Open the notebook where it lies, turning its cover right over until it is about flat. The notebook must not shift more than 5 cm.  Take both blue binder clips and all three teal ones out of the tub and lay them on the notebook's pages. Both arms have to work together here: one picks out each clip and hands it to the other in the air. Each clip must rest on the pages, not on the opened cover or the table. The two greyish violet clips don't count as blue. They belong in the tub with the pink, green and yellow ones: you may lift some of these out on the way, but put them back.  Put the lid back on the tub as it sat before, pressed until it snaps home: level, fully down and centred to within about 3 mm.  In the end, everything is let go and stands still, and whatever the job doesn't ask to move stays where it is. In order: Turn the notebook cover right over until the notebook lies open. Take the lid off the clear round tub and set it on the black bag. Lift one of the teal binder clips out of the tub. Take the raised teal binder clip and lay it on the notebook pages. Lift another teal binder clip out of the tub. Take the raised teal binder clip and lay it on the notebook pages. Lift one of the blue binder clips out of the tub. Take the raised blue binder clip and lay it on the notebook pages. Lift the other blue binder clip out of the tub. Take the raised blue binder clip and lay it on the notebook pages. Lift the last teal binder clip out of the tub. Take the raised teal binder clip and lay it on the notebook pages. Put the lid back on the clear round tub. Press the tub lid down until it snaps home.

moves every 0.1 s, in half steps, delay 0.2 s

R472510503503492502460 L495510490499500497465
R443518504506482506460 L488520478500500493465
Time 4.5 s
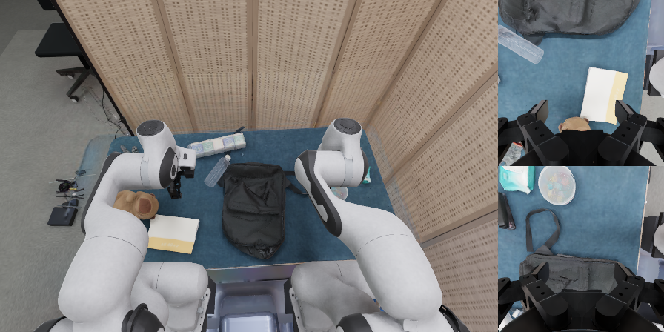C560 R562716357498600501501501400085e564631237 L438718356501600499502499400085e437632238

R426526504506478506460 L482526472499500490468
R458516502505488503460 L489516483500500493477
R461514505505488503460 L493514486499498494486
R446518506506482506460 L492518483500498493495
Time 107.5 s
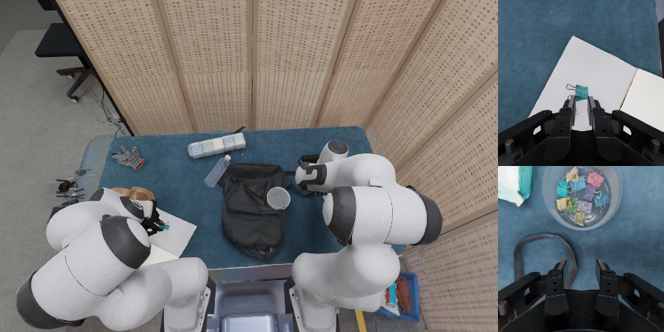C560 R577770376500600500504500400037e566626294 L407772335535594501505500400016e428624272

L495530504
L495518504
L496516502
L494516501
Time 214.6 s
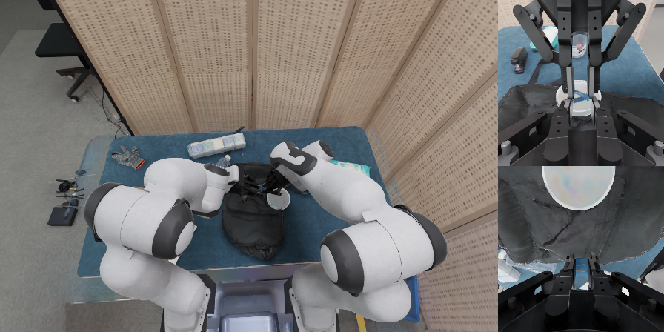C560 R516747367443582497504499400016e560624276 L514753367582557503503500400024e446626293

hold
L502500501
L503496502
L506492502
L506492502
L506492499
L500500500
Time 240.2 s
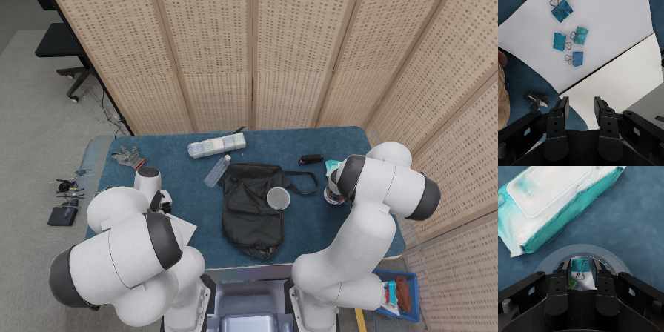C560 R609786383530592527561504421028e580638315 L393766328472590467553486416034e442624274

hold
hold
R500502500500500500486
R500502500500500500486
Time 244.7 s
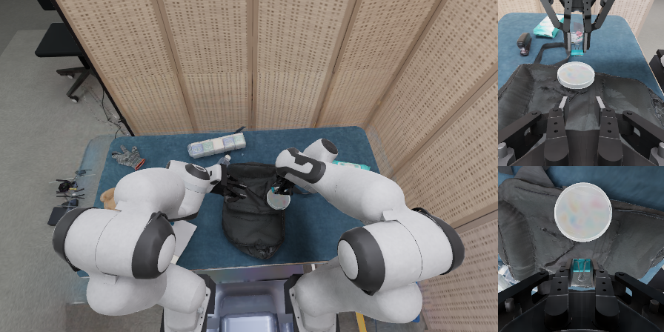C560 R526749368453588497511503401022e568624276 L498749365580560503504499400034e438624283

R477494499497506508490 L525512502499500497500
R472492499498504511490 L533516505
R477494499499504509490 L524516506
R484496502498502506490e490500501 L516510505
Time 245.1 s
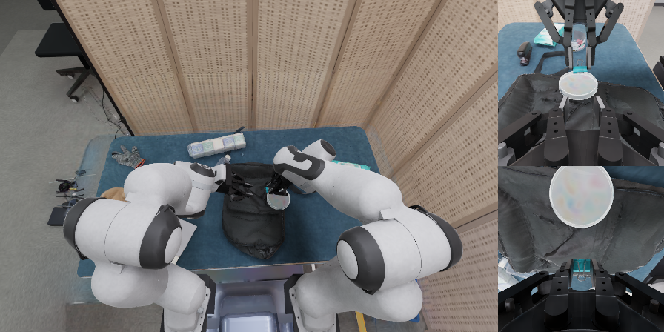C560 R521749367448585497508501400022e568624276 L504751366582558503504499400034e441625287

R487496501500502504490e490500501 L513506501
R484496502500502504490 L515510503500500500500
R487496501501502506490 L514510504
R487496499500502504490 L513510506
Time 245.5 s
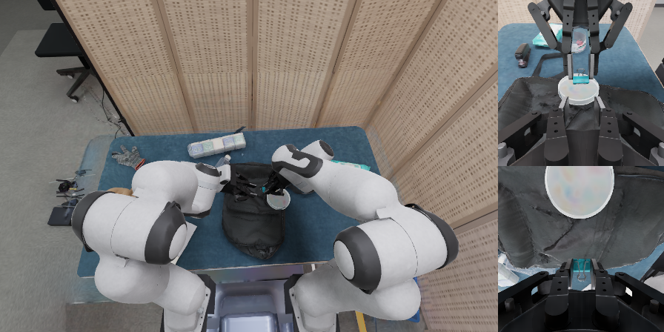C560 R518748367445584497506500400022e567624277 L507751366582558503504499400034e443625290

R488496500 L509508504
R493496500 L505506503
R496498502 L502506501
L500506500
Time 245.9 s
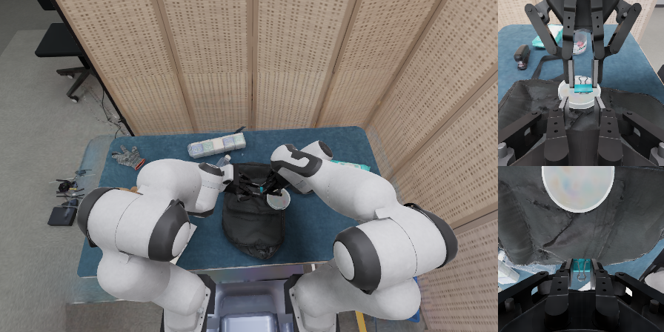C560 R516748367444583497505499400022e566624277 L509752367582557503504499400034e444626291

L500506500
L500506500
L499504502
hold
hold
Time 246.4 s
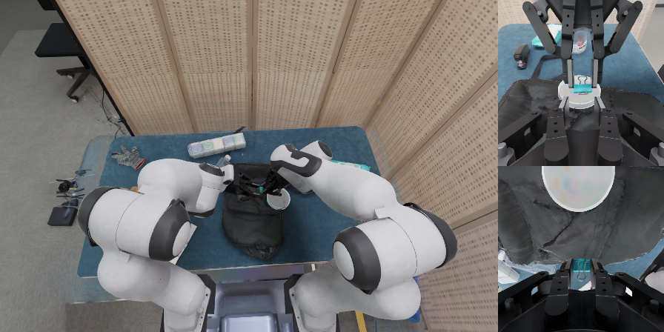C560 R516748367444583497505500400022e566624277 L509753367582558503504499400034e444626291

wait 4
L506500499
L512500500
L512500500
L512502500
L512502500
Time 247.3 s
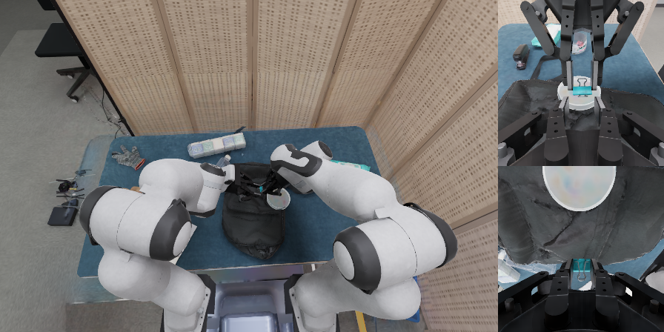C560 R516748367444582497505500400022e566624277 L511753367582558503504499400034e444626292

L512500500
L506500502
hold
hold
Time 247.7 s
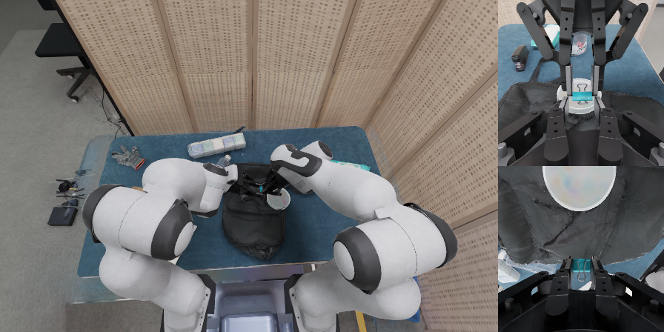C560 R516747367444582497505500400022e566624277 L512753367582558503504499400034e445626292

hold
L501496498
L504494498
L506492499
L506490499
L506490499
L508488498
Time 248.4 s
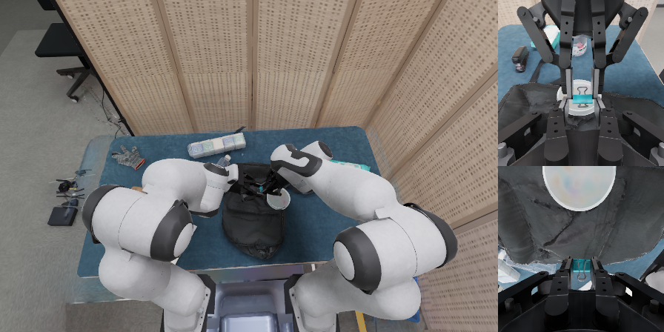C560 R516747367443582497505500400022e567624277 L513752367581558503504499400034e445626292

L500500500
hold
hold
hold
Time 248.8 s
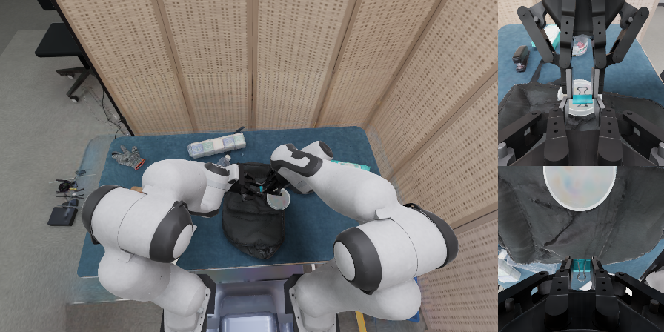C560 R516747367443582497505500400022e567624277 L513752367581558503504499400034e445626292

hold
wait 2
L500498500500500500466
L500500500500500500466
L500500500500500500469
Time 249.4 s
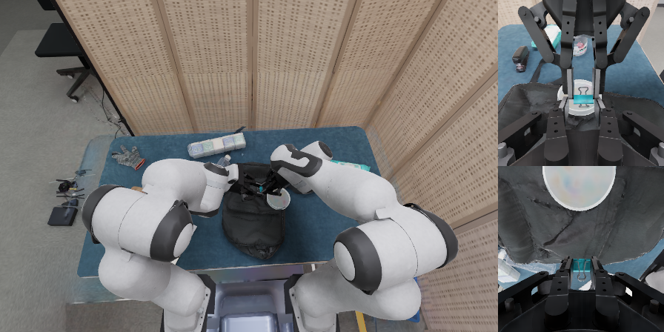C560 R516747367443582498505500400022e567624277 L513752367581558503504499400031e445626292

L500500500502500501477
L500500500502500501478
L500500500500500500478
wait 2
R501500498499500502515
R501498498499500502515
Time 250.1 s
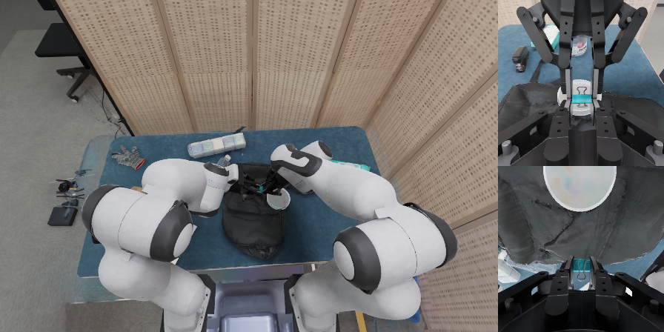C560 R516747367444583498505500400022e566624277 L513752367581558503504499400023e445626292

R499498497499500502515
R502498504502502501506
R501498506
hold
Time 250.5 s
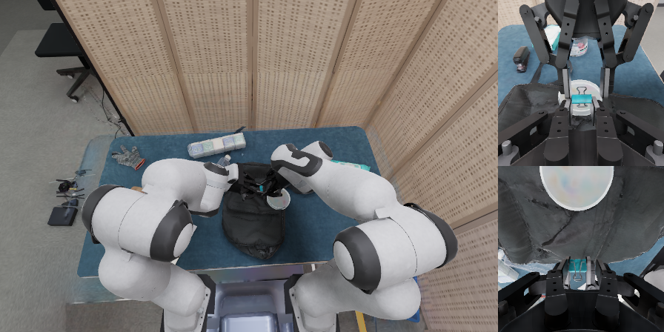C560 R516747367443582497505499400037e567624277 L513752368582558503504500400023e445626292

hold
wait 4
R527486503500500496500
R554472504500500493500
R566466505498500492500
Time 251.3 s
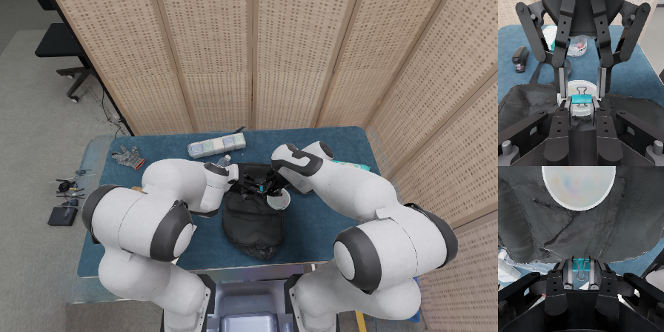C560 R516747367443582498504500400037e567624276 L513752367582558503504499400023e445626292

R563496503499498487500 L472490499500498504490
R559528508500498481500 L444482495500500507490
R563542510500500478500 L427472491500500507490
R543524507500500486500 L456482491
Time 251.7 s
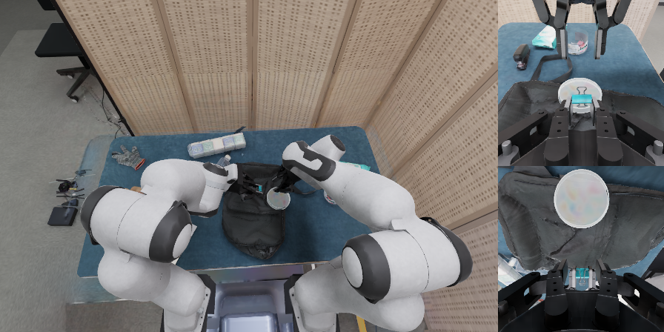C560 R530745369451587498505500400037e570624272 L508751367580560504505500400023e443625289

R542520506500500486500 L460500488499502509490
R552526508499500483500 L447512487499502516490
R570538510500500478500 L425510487499500521490
R543526507500500486500 L453500488500500512490
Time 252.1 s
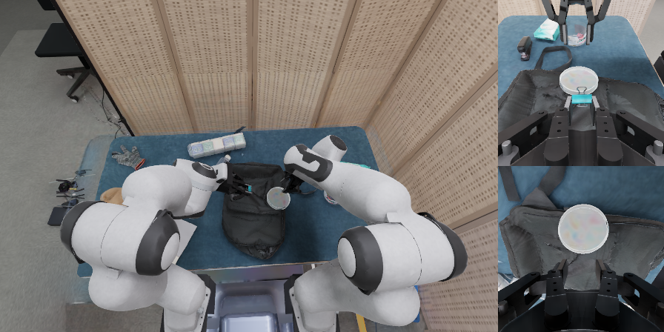C560 R541750371461592498504500400037e568624275 L497750366575566504505500400023e439624283

R540520509501500487500 L457504489500502512490
R551526509501500484500 L445510488499502516490
R572538511500500478500 L424512484497500519490
R544526505500500486500 L454502487498500511490
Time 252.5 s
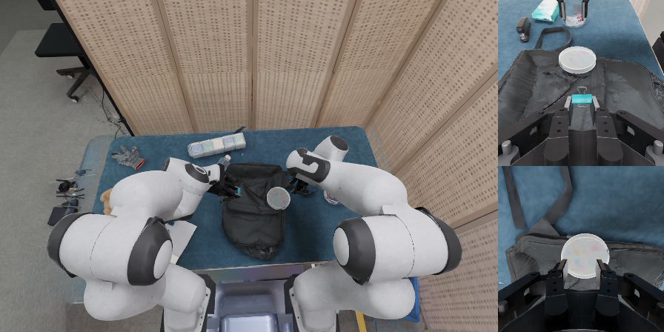C560 R551756372472596499504501400037e567624279 L485752364568574503505500400023e436624278

R541520507500500486500 L457504489500502512490
R552526508499500483500 L445510488499502516490
R572538511500500478500 L423510486500500519490
R544526509500500486500 L453504488500500512490
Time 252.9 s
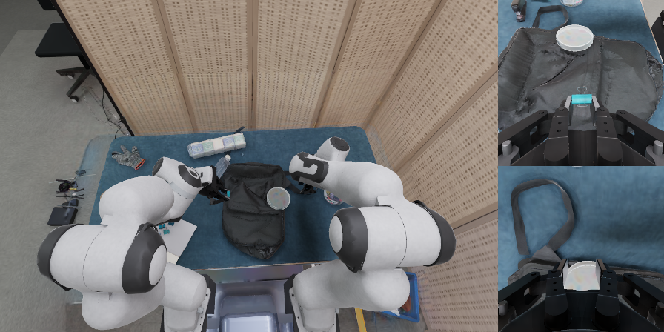C560 R562761374483599499504500400037e566624284 L474754362559580503505500400023e434624273

R541520507500500488500 L457506489500500512490
R552524508501500484500 L445510488499502516490
R572538511500500478500 L424510484499500521490
R545528508500500486500 L453502488498500511490
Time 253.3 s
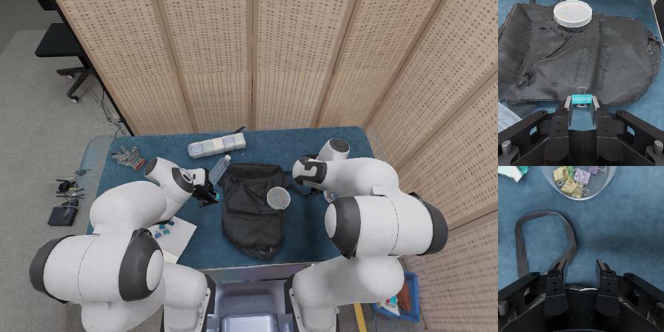C560 R573766375494600500504501400037e565625290 L462756359551586503505500400023e433624269

R511508505 L457504489500500512490
L444510487499502516490
L424512484499500521490
L455504488498500511490
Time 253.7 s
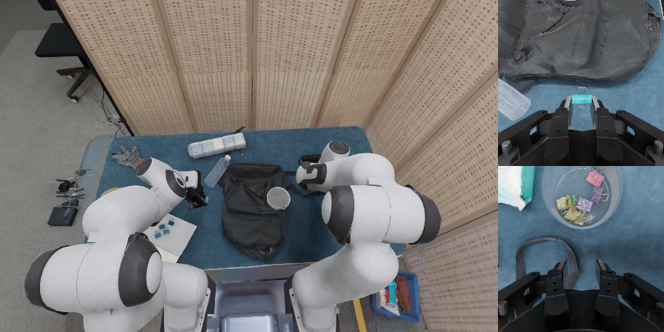C560 R578769377500600501504501400037e565626294 L450757357542591502505500400023e433624266

L458506492500500512490
L444508487499502516490
L423512483499500521490
L454506489499500513490
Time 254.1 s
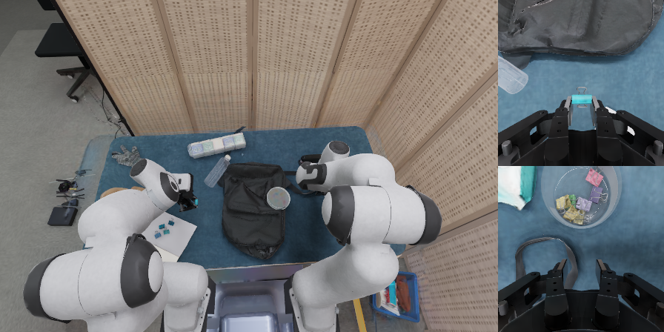C560 R578770376500600500504500400037e565626294 L439759355532595502505500400023e434624265

L458506492499500513490
L445508488499500516490
L422512485499500521490
L453508488500502512490
